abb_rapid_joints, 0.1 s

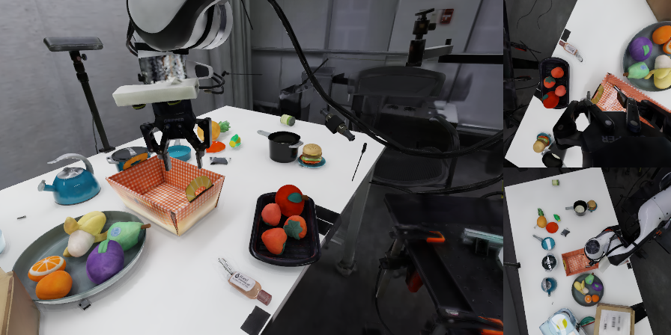R joints -2 39 -8 -78 12 111 71, 697 -76 186, -9 13 -99, 99 10 -8, 65. Camera 487 398 459, 12 -86 -49, -99 -13 -2
MoveAbsJ [-2.4,38.6,-8.2,-78.1,12.3,110.6,71.1], vmax, fine, tool0;
g_MoveTo 65.3;

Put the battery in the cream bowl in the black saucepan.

MoveAbsJ [-5.7,44.7,-8.4,-67.8,18.4,107.8,80.7], vmax, fine, tool0;
g_MoveTo 64.8;
